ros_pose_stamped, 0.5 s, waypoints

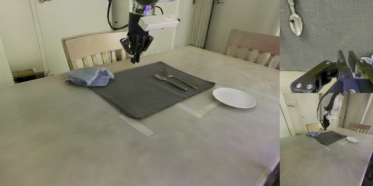R 724 71 100, 16 -4 -99, 4 100 -4, 15. Camera 199 512 330, 65 -59 -48, -65 -76 5
pose: {position: {x: 0.7243, y: 0.0712, z: 0.0997}, orientation: {x: 0.020, y: 0.997, z: -0.019, w: 0.079}}
gripper: {position: 0.0148}

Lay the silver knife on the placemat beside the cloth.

pose: {position: {x: 0.6363, y: -0.0665, z: 0.0843}, orientation: {x: 0.024, y: 1.000, z: -0.001, w: 0.018}}
gripper: {position: 0.0359}
